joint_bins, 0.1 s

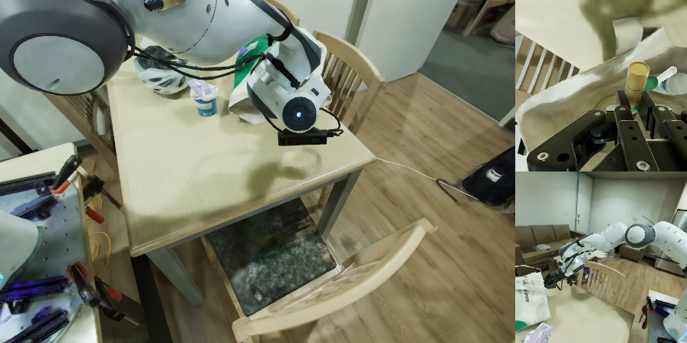R joints -12 64 19 -76 77 150 -135, 814 115 83, 52 65 -55, -83 54 -15, 15. Camera 361 -421 590, 31 55 -78, 87 -49 0

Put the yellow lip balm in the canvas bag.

129 134 132 135 129 127 125 1
